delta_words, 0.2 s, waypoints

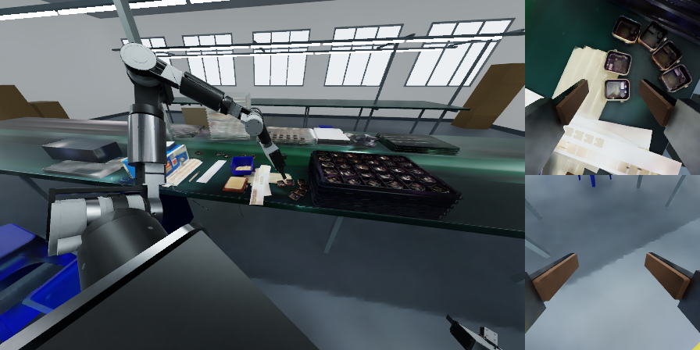R 754 780 147, 46 65 61, 78 2 -62, 74. L 89 374 589, 41 91 12, 28 0 -96, 57. Base. Head 40 33. Camera 437, 0 55 84, 100 0 0

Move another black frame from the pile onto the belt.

R right 0 L right 1 near 5 close 2 B500500499 E499500
